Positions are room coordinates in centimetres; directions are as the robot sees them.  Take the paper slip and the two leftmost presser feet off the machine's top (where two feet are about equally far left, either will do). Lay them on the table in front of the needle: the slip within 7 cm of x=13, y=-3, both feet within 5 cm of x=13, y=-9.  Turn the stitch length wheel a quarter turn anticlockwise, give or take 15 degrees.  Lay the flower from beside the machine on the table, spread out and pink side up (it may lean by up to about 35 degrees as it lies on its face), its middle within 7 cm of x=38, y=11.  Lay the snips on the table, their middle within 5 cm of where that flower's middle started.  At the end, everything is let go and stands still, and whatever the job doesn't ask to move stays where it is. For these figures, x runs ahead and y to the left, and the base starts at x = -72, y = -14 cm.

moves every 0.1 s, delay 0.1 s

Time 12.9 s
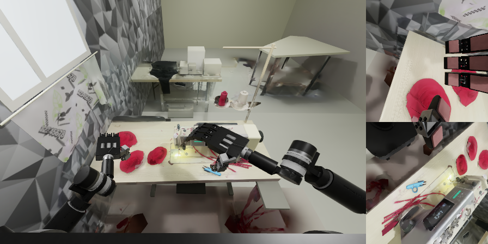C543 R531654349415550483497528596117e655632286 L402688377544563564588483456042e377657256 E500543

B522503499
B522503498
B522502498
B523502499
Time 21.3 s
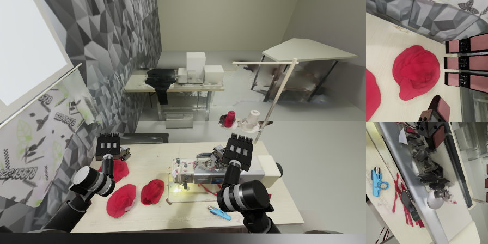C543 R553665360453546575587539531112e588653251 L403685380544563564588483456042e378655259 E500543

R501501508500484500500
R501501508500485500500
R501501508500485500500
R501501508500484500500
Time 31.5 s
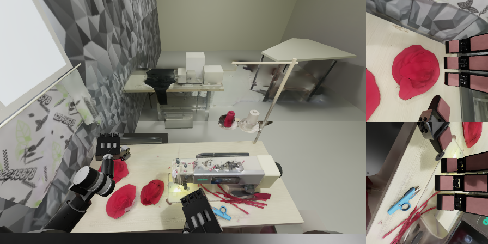C543 R510697309422552534540499592015e608658224 L403685380544563564588483456042e378655259 E500543

hold
hold
hold
hold
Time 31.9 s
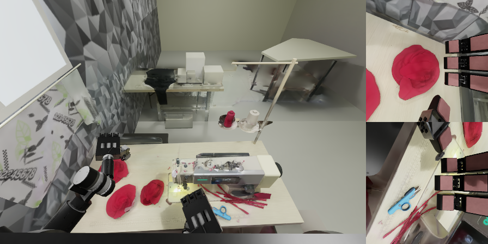C543 R510697309422552534540499592015e609659226 L403685380544563564588483456042e378655259 E500543

hold
R495512499501492500500
R491524499501485500500
R493529500502483499500
R493528500502483499500e508500502
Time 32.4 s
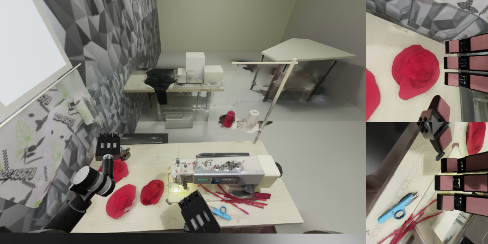C543 R507703309417551522525499597015e612659227 L403685380544563564588483456042e378655259 E500543

R498530502501491499500
R501531505
R498517502
R499504500
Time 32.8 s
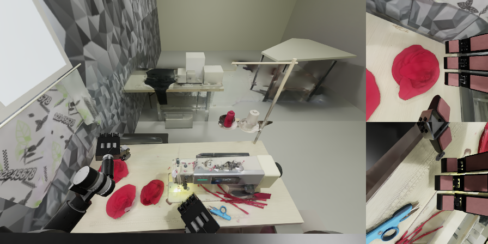C543 R506715310415551514514498599015e610659228 L403685380544563564588483456042e378655259 E500543

hold
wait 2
R500502500
R500503500
R500503500
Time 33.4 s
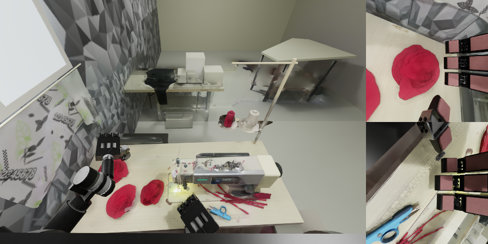C543 R505716310415551514514498599015e609659227 L403685380544563564588483456042e378655259 E500543

R500502500e492498489
R500502500e491498487
R501503500
R500502500
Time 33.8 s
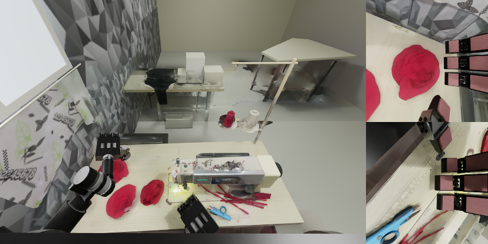C543 R505717310415551514514497599015e606658224 L403685380544563564588483456042e378655259 E500543

R500502500
R500502500e491498490
R500502500e489497487
R501503500
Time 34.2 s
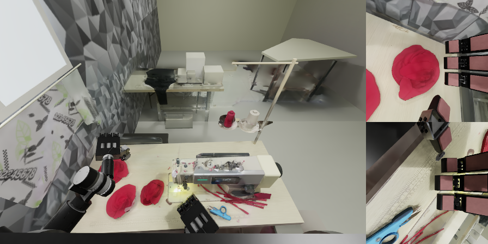C543 R505717310415551513514497599015e604658223 L403685380544563564588483456042e378655259 E500543

R500503500
R500503500
Re491497492
R500500500500500500513e489497489
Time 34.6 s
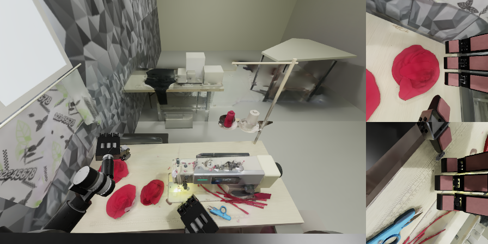C543 R505718310415551513514497599015e603657221 L403685380544563564588483456042e378655259 E500543

R501501500500500499513
R500500500500500500509
R500500500500500500505
Re494498494
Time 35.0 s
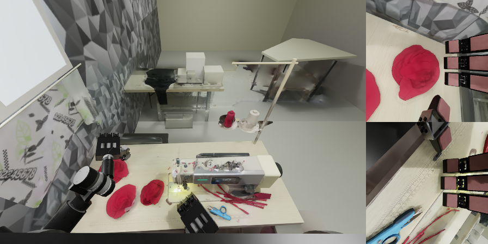C543 R505718310415551514514497599032e600657219 L403685380544563564588483456042e378655259 E500543

Re494498494
hold
hold
hold
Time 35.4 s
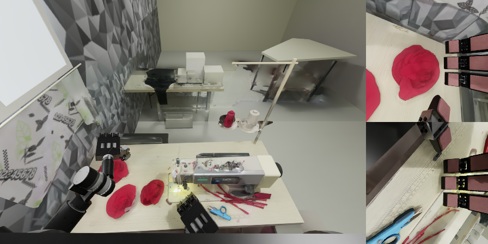C543 R505718310415551513514497599033e599656218 L403685380544563564588483456042e378655259 E500543

hold
hold
hold
hold
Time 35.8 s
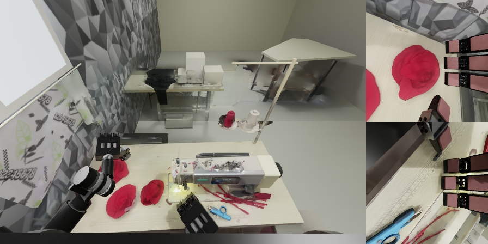C543 R505718310415552513514497599033e599656217 L403685380544563564588483456042e378655259 E500543

R500485499
R500470497
R507464497499500500500
R513462497498500500500
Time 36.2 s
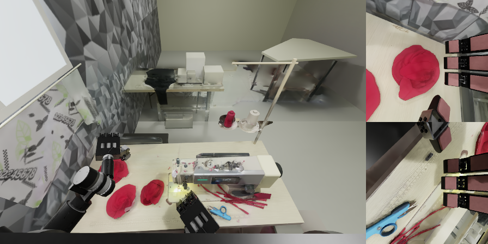C543 R506710309415552513514498599033e602655213 L403685380544563564588483456042e378655259 E500543

R521458497496500501505
R528455496495500501505e525492474
R531455496495500500500e521491475
R529454496495499501500
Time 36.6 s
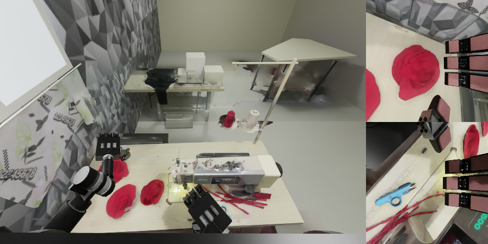C543 R515692307415552509513504599038e610652201 L403685380544563564588483456042e378655259 E500543

R530454497495500500507
R530454497495500500507
R527456504495500501505
R525460510495500500500
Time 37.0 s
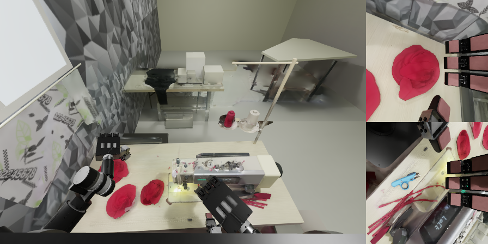C543 R527672306415552504512512599046e611648193 L403685380544563564588483456042e378655259 E500543

R521465521494500501523
R518468530494501502522
R515471541494501502531e463514546
R512476548494501502523e462514561
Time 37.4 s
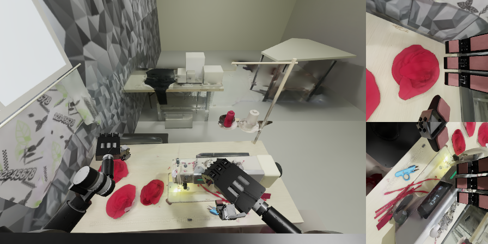C543 R535659315414551498511523597078e604651202 L403685380544563564588483456042e378655259 E500543

R508483551494500502523
R507491552495499501515
R505503553496498501505
R503514552496497501500
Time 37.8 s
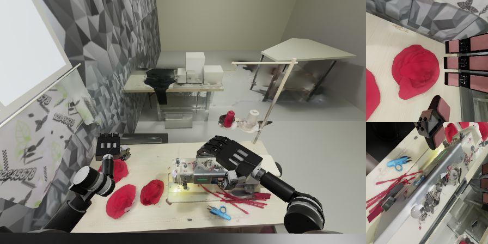C543 R539654336413549492509532594109e596655230 L403685380544563564588483456042e378655259 E500543

R503519551495497501500e509499553
R503520551495497501500e509496552
R502510530
R502502508
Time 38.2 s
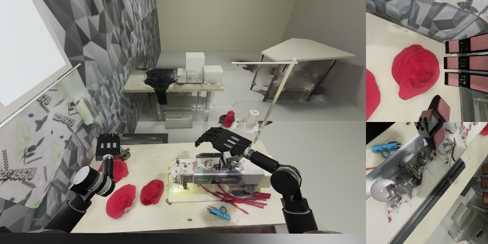C543 R539661356413546485504538592109e600655251 L403685380544563564588483456042e378655259 E500543

hold
hold
hold
R498502499500493500500
R495503497500486500500
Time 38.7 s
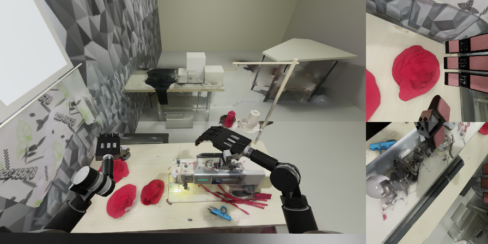C543 R539662357413546483502539592109e601655254 L403685380544563564588483456042e378655259 E500543

R497502498501485500500
R497503498500485500500
R498504499500489500500
R499503501500494500500
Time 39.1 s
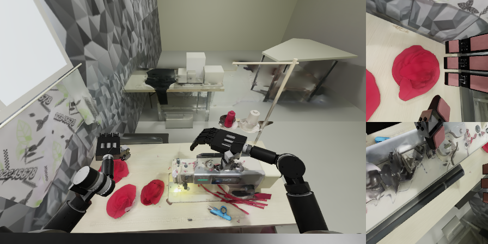C543 R537663356419546464482538591109e611653263 L403685380544563564588483456042e378655259 E500543

R499504500
R500505501
R503503504500505500500
R506501508500509499500
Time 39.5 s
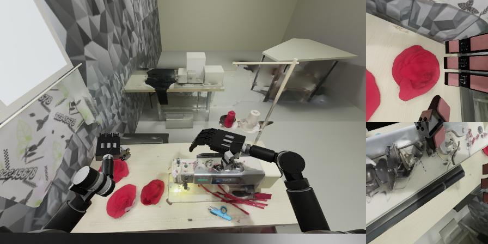C543 R537664356419546463480538590109e613653265 L403685380544563564588483456042e378655259 E500543

R505501506500509499500
R504501505500508500500
R503501504500507500500
R503501504500506500500
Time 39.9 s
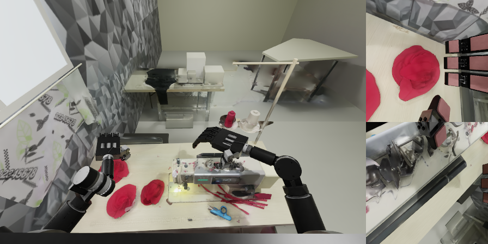C543 R539665359415546473492539592109e609654260 L403685380544563564588483456042e378655259 E500543

R503501503500506500500
R503501503500506500500
R503500503500506500500
R503500503500507500500
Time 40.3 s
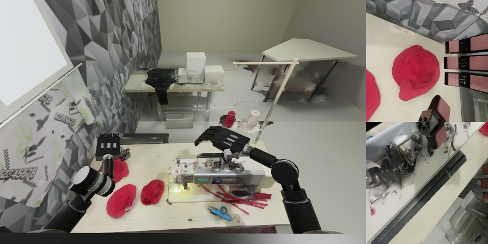C543 R541665361413546481501539592109e604655256 L403685380544563564588483456042e378655259 E500543

R504501504500508500500
R504501504500509500500
R505501505500511500500
R505501505500513500500
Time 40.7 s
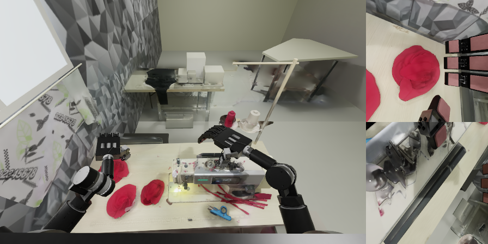C543 R543665363411546493513538591109e597654251 L403685380544563564588483456042e378655259 E500543

R506501505500514500500
R506501505500515500500
R505501505499516500500
R504501504499516500500
